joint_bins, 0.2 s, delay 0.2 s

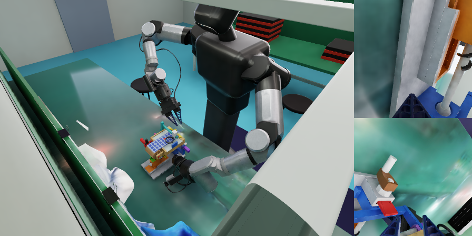R joints -80 -73 106 -120 -133 19 60, 232 -51 150, -15 66 -73, -69 46 56, 26. L joints -42 49 -67 -67 -41 -45 -87, 341 81 28, 6 -80 -60, 30 -56 77, 0. Camera 644 618 871, -39 -65 -65, -86 51 0

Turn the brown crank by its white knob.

128 138 146 124 104 94 124 64 128 128 128 128 128 128 128 0
